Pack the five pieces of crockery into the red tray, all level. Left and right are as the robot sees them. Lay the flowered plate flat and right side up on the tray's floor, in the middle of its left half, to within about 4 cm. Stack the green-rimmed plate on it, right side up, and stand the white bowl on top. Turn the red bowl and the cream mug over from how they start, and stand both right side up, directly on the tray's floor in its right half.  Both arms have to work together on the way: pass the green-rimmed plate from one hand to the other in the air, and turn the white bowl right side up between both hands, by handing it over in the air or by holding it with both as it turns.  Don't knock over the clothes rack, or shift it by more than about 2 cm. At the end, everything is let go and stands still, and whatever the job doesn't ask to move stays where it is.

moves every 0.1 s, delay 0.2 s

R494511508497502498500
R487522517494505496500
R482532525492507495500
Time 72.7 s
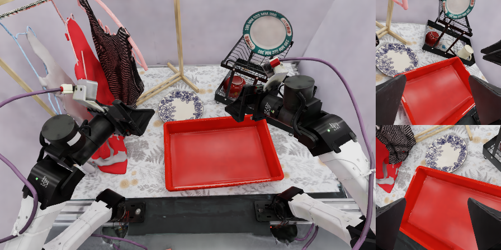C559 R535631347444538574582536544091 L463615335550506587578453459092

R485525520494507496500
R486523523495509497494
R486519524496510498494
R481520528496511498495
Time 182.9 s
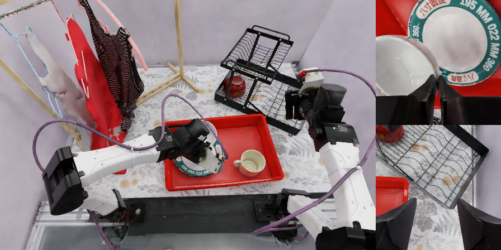C559 R591653362504546589598480506060 L504680334546585525459545421005

R491527534505491531500 L495521479489500502496
R483517528506490524500 L497519488494500501496
R478511531507490523500 L498525491496501501496
R479506533508492522500 L500526494
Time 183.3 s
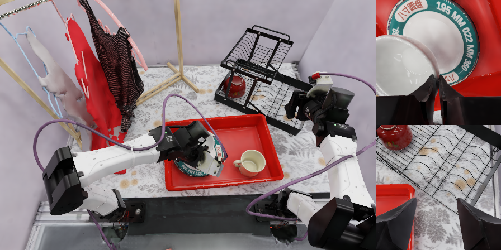C559 R594662368492545589600505507060 L502682328543589514460533415005

R481507533508493521500 L503525496
R481515534506493522500 L503523497
R481514534506494523500 L504520497
R481509532506494521500 L504516498
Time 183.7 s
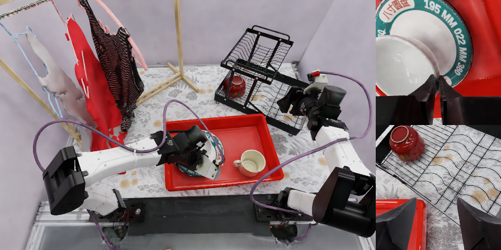C559 R591668377482541590597523508060 L501688327542590513459531414005

R480510533506493522500 L503513497
R478509534507493523500 L503510496
R478505532507492521500 L502509496
R475505533507493521500 L501509496498501501518
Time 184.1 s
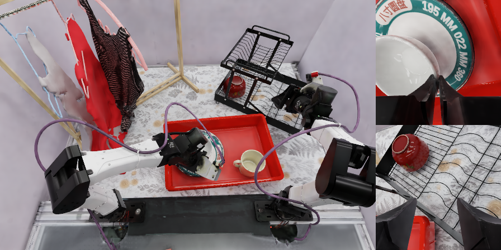C559 R590678388476536590590544506060 L501691327543589513460532414005

R472499535509493521500 L500509495498501501518
R475489531511494516500 L499509495498501502516
R471490529511494515500 L496500491498501503500
R467490526511496515500 L493489488497501503500
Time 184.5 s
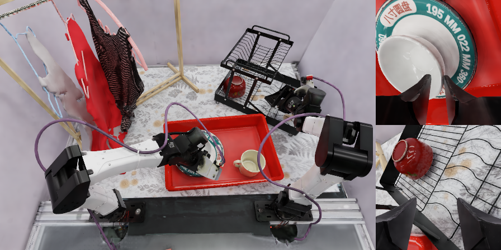C559 R586686396471533590581559505060 L502691328545588514460534415021

R462494529511497515500 L490478487498500503500
R460500530509498516500 L487467487
R473494523508499511500 L482457488
R486484516509499507500 L477456489
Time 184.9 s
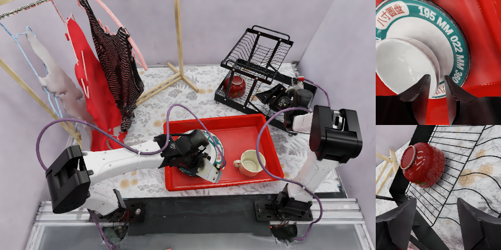C559 R577691402466526590572569507060 L502690325543590512458531415021

R496477510509499503500 L472463489
R498477508509498501500 L476476491498499503500
R497481506507498501500 L478481492498499503500
R496483505506497500500 L480483493498499503500
